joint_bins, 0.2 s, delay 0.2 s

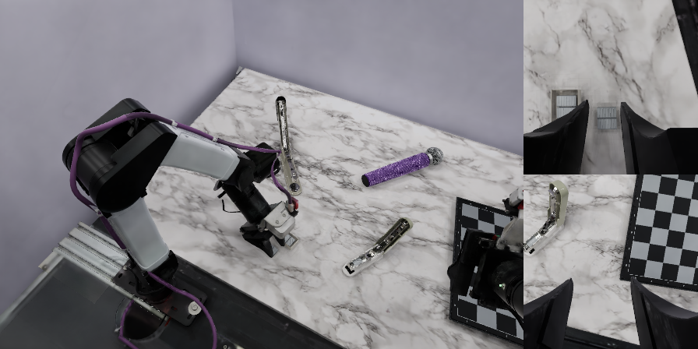R joints 25 50 49 -42 8 7, 234 -209 195, 71 20 -68, 27 -96 1, 59. L joints -18 91 40 -34 52 83, 195 125 35, -20 -77 -61, -97 24 1, 33. Camera -111 -6 726, 54 29 -79, 47 -88 -1

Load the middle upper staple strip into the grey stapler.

128 128 128 128 128 128 181 128 130 126 133 128 128 102
